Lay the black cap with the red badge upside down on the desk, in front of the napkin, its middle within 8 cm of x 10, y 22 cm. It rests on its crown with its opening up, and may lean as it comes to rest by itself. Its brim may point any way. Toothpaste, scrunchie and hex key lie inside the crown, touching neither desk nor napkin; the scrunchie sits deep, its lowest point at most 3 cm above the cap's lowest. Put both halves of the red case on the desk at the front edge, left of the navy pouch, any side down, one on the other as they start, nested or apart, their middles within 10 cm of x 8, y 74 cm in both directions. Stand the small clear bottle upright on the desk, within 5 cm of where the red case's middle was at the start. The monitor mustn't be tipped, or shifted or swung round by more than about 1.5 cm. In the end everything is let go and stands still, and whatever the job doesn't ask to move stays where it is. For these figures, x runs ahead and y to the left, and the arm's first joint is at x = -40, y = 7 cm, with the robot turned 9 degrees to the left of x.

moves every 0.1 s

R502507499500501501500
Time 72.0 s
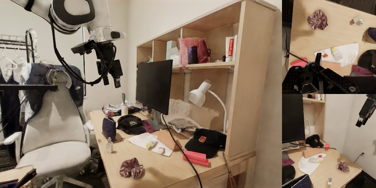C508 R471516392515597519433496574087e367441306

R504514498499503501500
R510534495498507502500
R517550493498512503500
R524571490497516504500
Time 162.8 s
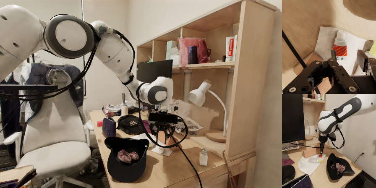C508 R528592428499600504403498523041e444476358

R504494494495502499500
R502495493495502499500
R501497492495502500500
R501497494496502500500
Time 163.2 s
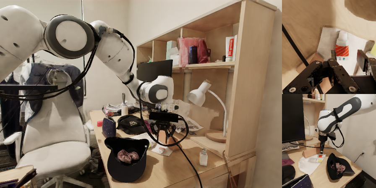C508 R529592428499600503403499524041e444476358

R500498496497502500500
R500499498
hold
hold
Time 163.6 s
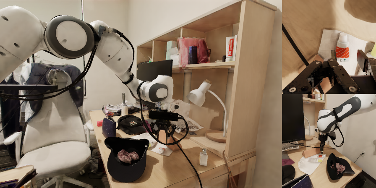C508 R529591427500600500403500526041e444476359

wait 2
R500507499500499500500
R499513499
R498522498501498500500
R499529498
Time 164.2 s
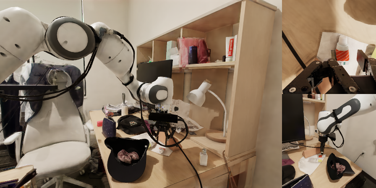C508 R528594426499600499403499526041e444478359

R500530500501497499500
R501529500502497498500
R502522501502498498500
R502516502502498498500
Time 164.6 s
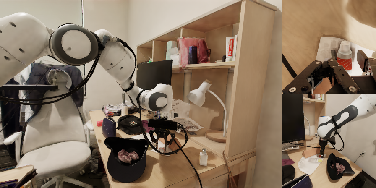C508 R528602425498600499403499525041e446481360

R502508502502498498500
R503503502502498498500
R503501502502498498500
R503501502
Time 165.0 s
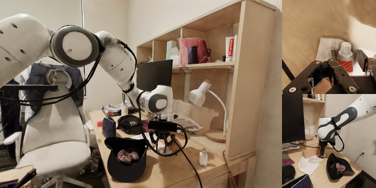C508 R528603425499600499403499525041e446482360

R502501502502498499460
R502501502502498499460
R501501501501498499460
R500501501501498499471
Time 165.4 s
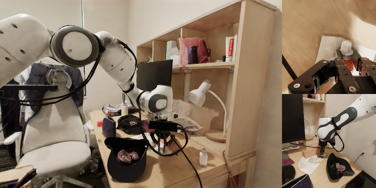C508 R529603426500600500403500524023e446482360

R499501500501499500476
R499501499500499500476
R498501499500500500477
R498501499
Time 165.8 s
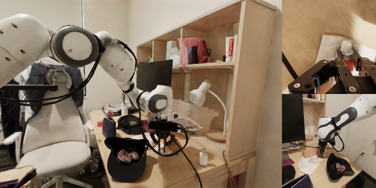C508 R529603426500600500403500523023e446481360

R498501499
R498501499
R498501499
R498501499
R498494499
R498487499
R497470498
R496452497
R488429490501499501490
R478412483503497502490
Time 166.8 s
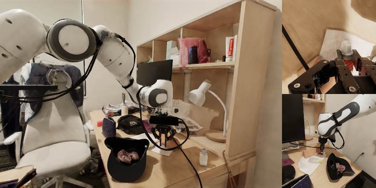C508 R531593427503600501403502522023e443476358

R463409472504496502490
R450413464505495503490
R432432451505494503490
R419449442506494503490
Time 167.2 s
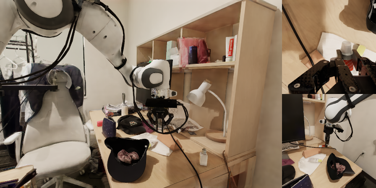C508 R524573420503600505402502518023e434461350

R411469436506494502490
R409482433507494501490
R416493438506495500490
R425499445506495499490
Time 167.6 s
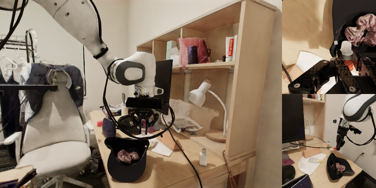C508 R501568400500599511401499510023e414445337

R443507461505497498490
R458513474505497498490
R473528488504498499490
R483540498503499499490
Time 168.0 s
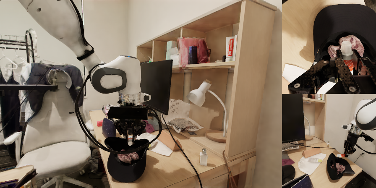C508 R489573390501599514400500507023e405441333

R491543508
R496543517
R499534528
R500525535
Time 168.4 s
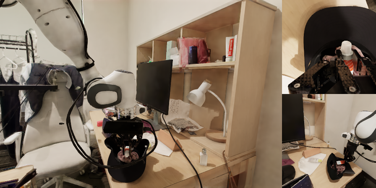C508 R486587391502599514400501505023e412444337

R502516540502501501490
R503510543502502501490
R505506540502503501490
R505505535501503501490
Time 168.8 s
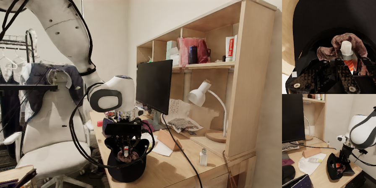C508 R484591398501599515400501505023e416446340

R506503525
R507501518
R507499513501502501521
R507498510501502500521
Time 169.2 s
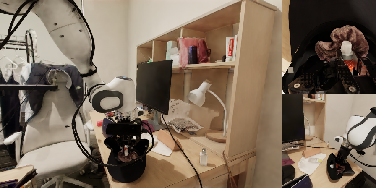C508 R484592402501599515400500505026e418447342

R507498510501502500521
R506498510501502500514
R505499509
R503500506
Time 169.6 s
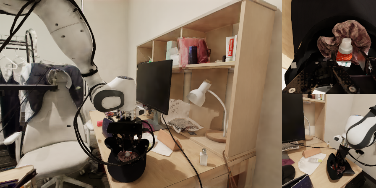C508 R485591404502599516400501507044e418448342

R501501503
hold
hold
R499499498
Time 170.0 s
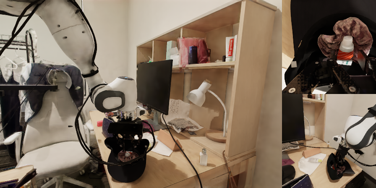C508 R486592405502599516400500507044e419448343

R499499498
R499499499
R498499499
R498499499
R498499499
R499499499
R499499499
R499499499
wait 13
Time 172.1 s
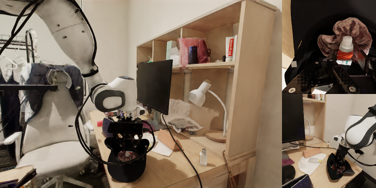C508 R486592405501599516400500507044e419448342

hold
R499494498
R499488497
R499473495
R499459493
R499447490500500500507
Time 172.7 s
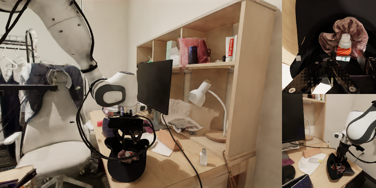C508 R486585404501599516400500507044e414445340

R498439488500500500508
R498434486500500500526
R498432485501500500520
R498439487501500500530
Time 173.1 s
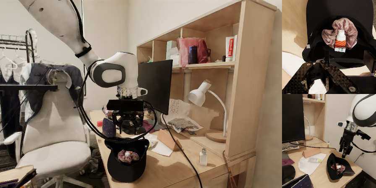C508 R486566400501599514400500507068e402440333

R499446490502500500520
R499462495502499500515
R500475498502499500506
R501488502
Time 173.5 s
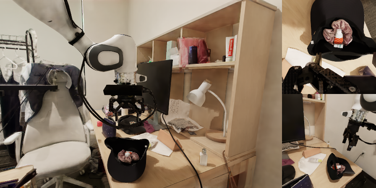C508 R485554396502599514400501508088e393438329

R502496503
R503500504
R503501504
R503500505
R503500505
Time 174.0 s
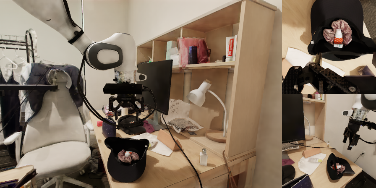C508 R485553396502599514400501508087e392438328

R503500505
R503500505
R503501505
R502502504
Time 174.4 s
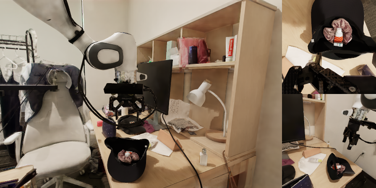C508 R485552396502599515400501507087e393438328

R501502503
R501502502
R501501502
hold
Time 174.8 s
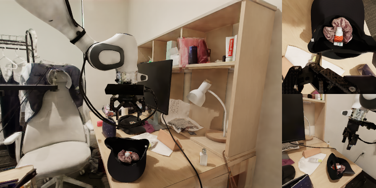C508 R486553397501599516400500507087e394438329

hold
hold
hold
hold
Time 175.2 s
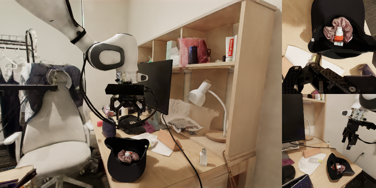C508 R486553397501599516400500507087e394438329

hold
hold
hold
hold
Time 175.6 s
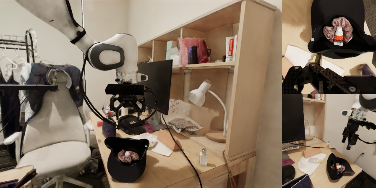C508 R486553397501599516400500507087e394438329

hold
hold
hold
hold
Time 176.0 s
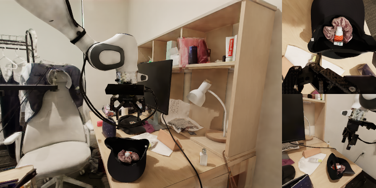C508 R486553397501599516400500507087e394438329

done
